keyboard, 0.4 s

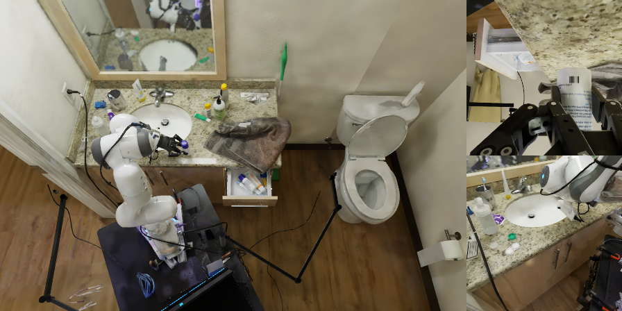R -263 1454 791, 86 49 -13, 15 1 99, 35. Camera 1518, 0 89 46, 100 0 0

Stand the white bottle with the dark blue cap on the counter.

> r1 x35
